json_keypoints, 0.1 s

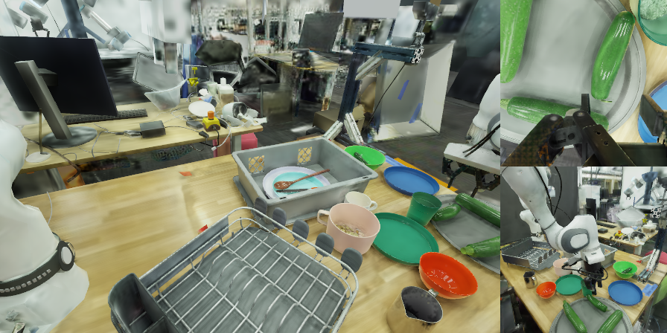R 538 -185 115, 4 -18 -98, 93 38 -4, 54. Camera 161 584 546, 81 -25 -54, -28 -96 2
{"arm": {"points": [533.6, -163.5, 233.1, 503.9, -199.1, 116.5, 572.0, -171.3, 113.9]}}

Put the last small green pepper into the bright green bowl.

{"arm": {"points": [525.1, -164.3, 226.4, 496.5, -195.6, 108.2, 566.6, -171.9, 108.1]}}
